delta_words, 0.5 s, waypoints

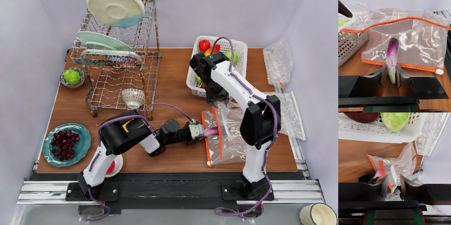R 219 796 491, 42 89 16, 91 -42 -8, 35. L 157 921 413, 95 18 26, 24 16 -96, 26. Camera 954, 1 87 49, 100 -1 0

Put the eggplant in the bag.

R right 42 down 3 near 11 tipaway 8 cw 23 open 10 L right 5 down 4 away 2 tipnear 1 tipright 4 close 26
